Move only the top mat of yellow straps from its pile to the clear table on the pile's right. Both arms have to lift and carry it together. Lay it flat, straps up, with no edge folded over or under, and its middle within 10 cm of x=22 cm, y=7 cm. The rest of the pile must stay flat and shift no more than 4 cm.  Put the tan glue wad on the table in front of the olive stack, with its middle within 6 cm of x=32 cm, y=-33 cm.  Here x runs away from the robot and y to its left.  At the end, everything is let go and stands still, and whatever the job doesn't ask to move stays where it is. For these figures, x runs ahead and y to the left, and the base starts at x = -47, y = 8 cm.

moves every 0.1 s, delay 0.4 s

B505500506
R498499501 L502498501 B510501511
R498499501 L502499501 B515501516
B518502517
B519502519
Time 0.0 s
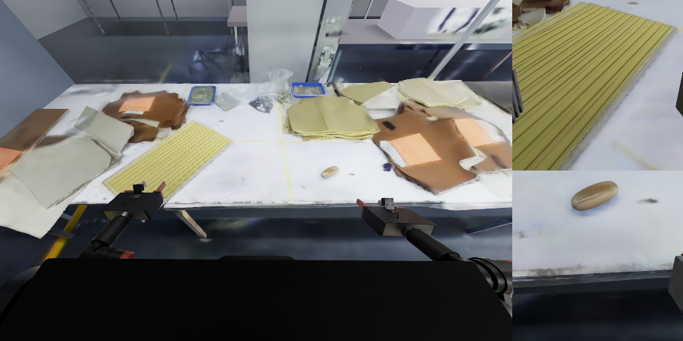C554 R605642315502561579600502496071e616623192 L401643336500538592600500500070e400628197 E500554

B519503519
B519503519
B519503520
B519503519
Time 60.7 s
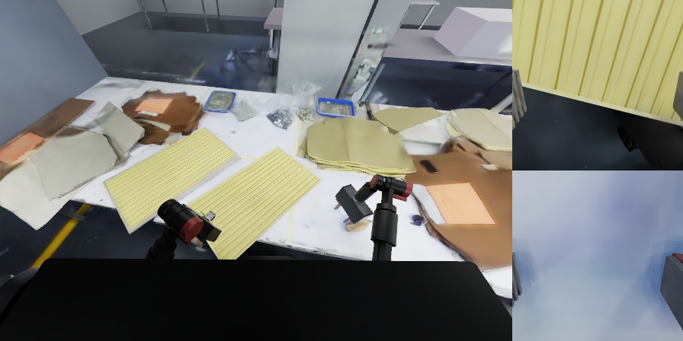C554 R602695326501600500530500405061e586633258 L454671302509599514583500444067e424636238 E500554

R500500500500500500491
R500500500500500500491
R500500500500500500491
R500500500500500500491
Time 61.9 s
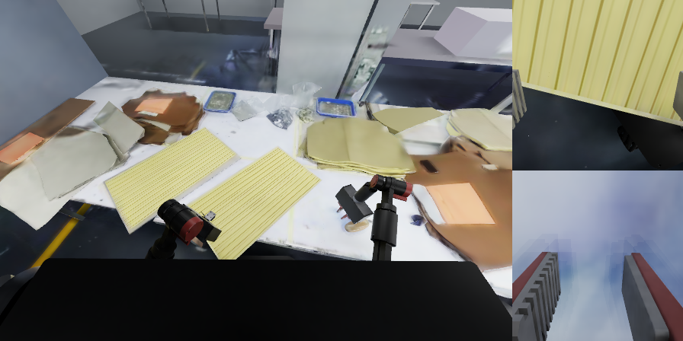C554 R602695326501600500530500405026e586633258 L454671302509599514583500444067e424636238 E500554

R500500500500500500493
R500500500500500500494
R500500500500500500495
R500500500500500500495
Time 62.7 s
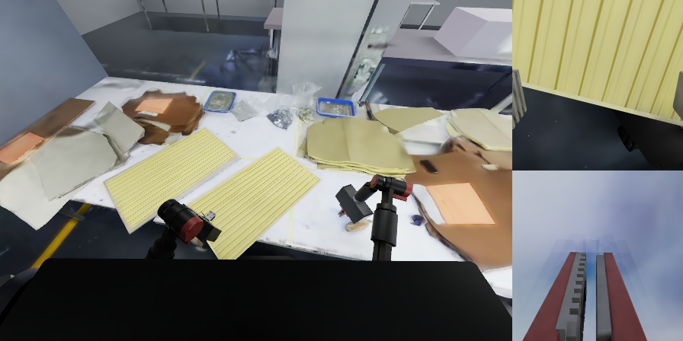C554 R602695326501600500530500405002e586633258 L454671302509599514583500444067e424636238 E500554

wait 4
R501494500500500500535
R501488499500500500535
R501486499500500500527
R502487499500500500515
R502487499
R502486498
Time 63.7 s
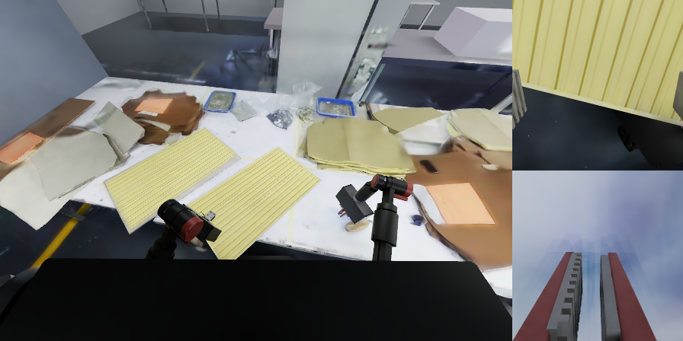C554 R602694325501600500530500405014e586633258 L454671302509599514583500444067e424636238 E500554

R502486498
R501492499
R504494497500500499525
R507492494500500498525
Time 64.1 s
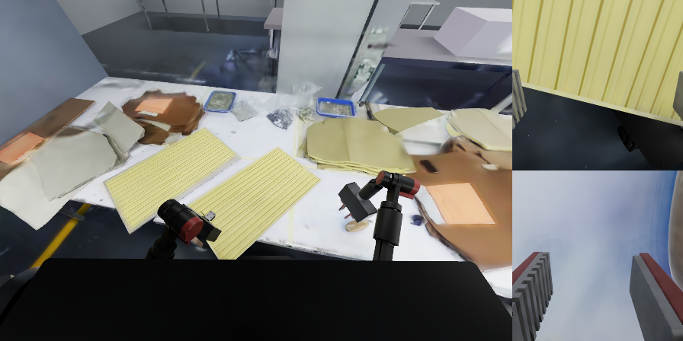C554 R602688325500600500530500405035e586633259 L454671302509599514583500444067e424636238 E500554

R508491493501500498516
R508492492501500498500
R509492492501500497500
R509492492
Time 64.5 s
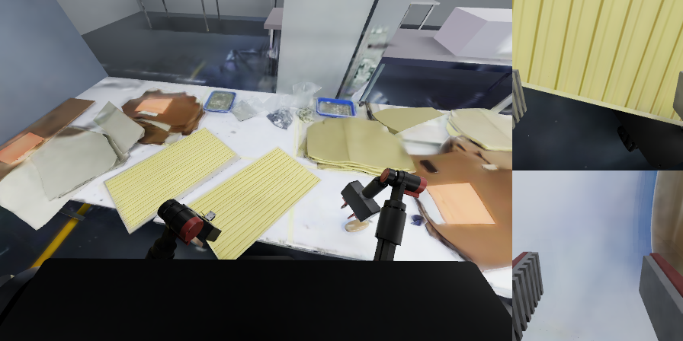C554 R604684324501600500530500405050e587633260 L454671302509599514583500444067e424636238 E500554

R508492492500500498500
R507495493501501497511
R507498494501501497511
R507499494500500498505
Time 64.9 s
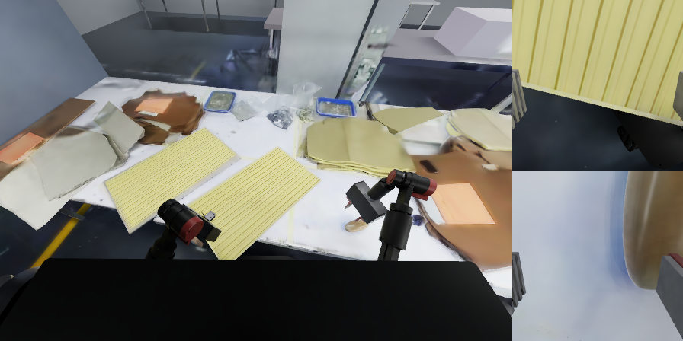C554 R607680321505600502530500405060e588633257 L454671302509599514583500444067e424636238 E500554

R506499494501500498500
R505499495
R505499495500500498500
R504499496
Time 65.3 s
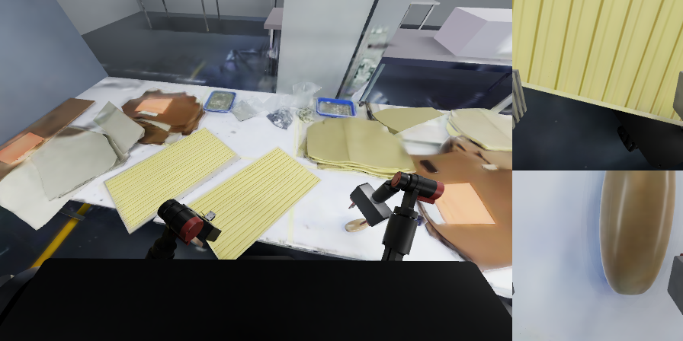C554 R610678318509600503529500404070e589634255 L454671302509599514583500444067e424636238 E500554

R504499497500500499500
R504499497501500499500
R503499497
R502500497500500499500
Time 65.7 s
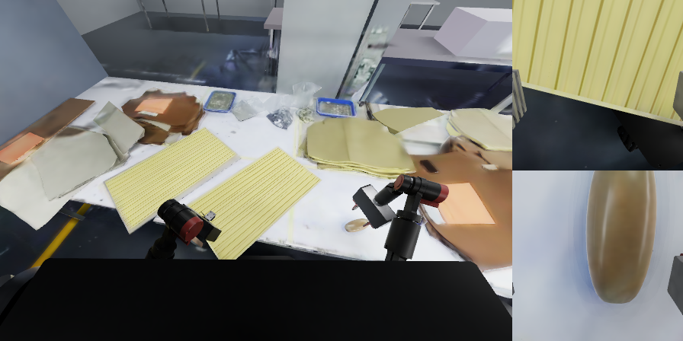C554 R612677316511599503529500404070e590635253 L454671302509599514583500444067e424636238 E500554

R503500497
R503500497500500499500
R502500498
R502500498500500499500
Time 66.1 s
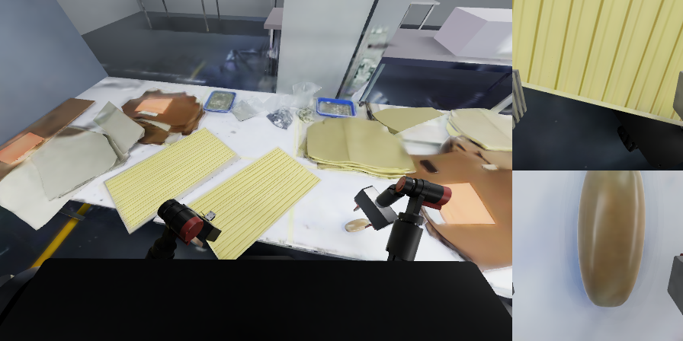C554 R614677315513599504529500404070e590635251 L454671302509599514583500444067e424636238 E500554

R503499498
R503499498501500499500
R502500498
R502500497500500499500
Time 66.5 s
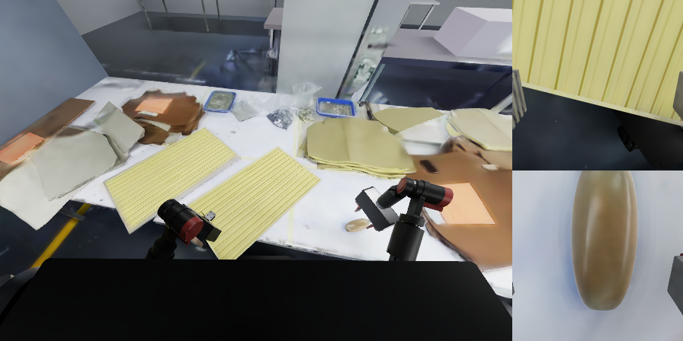C554 R615677314514599504529500404070e591635250 L454671302509599514583500444067e424636238 E500554

R502500498
R503500498500500499500
R502500499
hold
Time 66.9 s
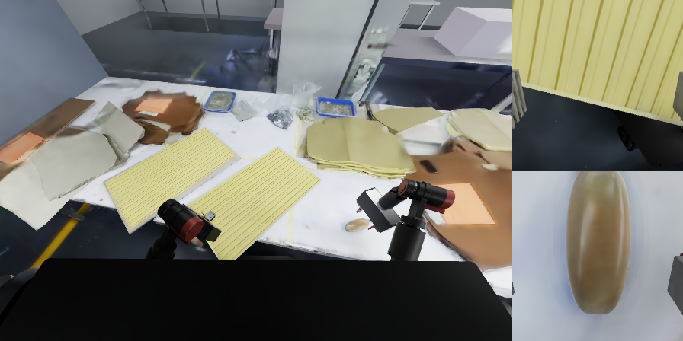C554 R616677313515599505529500404070e591635249 L454671302509599514583500444067e424636238 E500554

hold
hold
R497505499499500504500
R495511498497500509500
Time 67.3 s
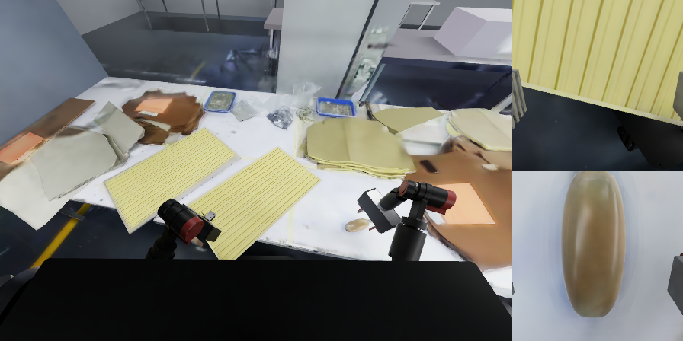C554 R616677312516599505529500404070e591635249 L454671302509599514583500444067e424636238 E500554

R495513499497500510500
R497512500498500506500
R498513499499500504500
R499512500499500503500
R499511500499500503500
R499509500
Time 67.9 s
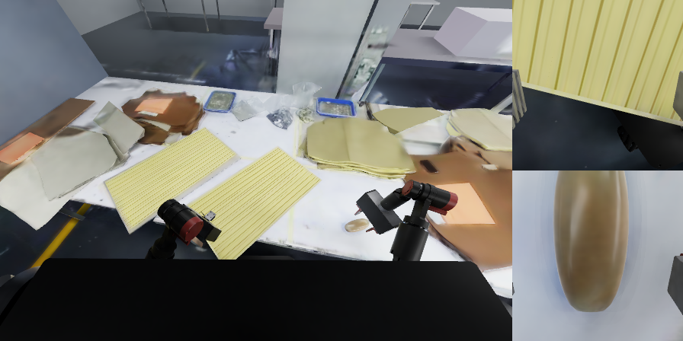C554 R615681312506600501529500404070e592635250 L454671302509599514583500444067e424636238 E500554

R499508500
R500508499
R500508499
R500507500
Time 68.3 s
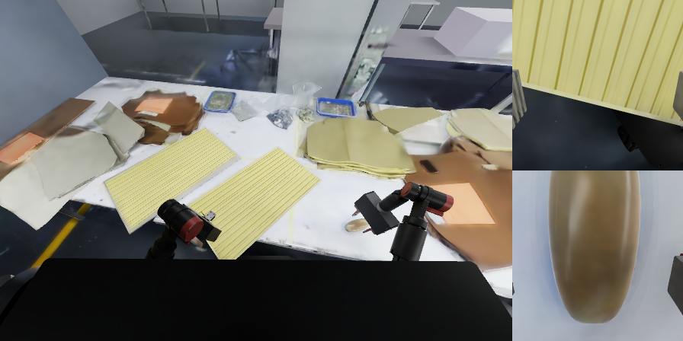C554 R614685312501600501529500404070e592635250 L454671302509599514583500444067e424636238 E500554

R500506500
R500506500
R500504500
R500504500
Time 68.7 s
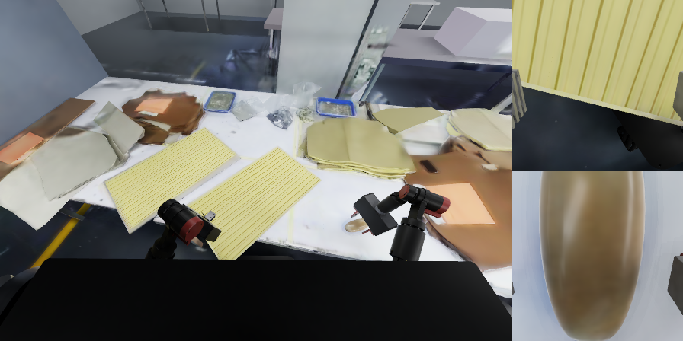C554 R615688312502600501529500404070e592635249 L454671302509599514583500444067e424636238 E500554

R500504500
R500504500
R500503500
R500503500
